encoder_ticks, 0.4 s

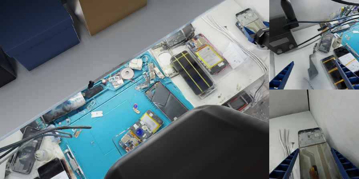R joints 30 -62 -14 -77 30 -12 8, 301 -671 49, 81 -26 -53, -30 -95 0, 80. L joints 29 25 54 -123 -86 -78 -37, 249 409 155, 76 -33 -56, -40 -91 -1, 101. Camera 138 0 793, 27 -18 -95, -56 -83 0
2393,1342,1890,1175,2394,1912,2144,80,2380,2334,2666,647,1075,1157,1624,101

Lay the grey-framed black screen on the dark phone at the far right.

2389,1341,1899,1169,2392,1930,2150,67,2380,2334,2666,647,1075,1157,1624,101
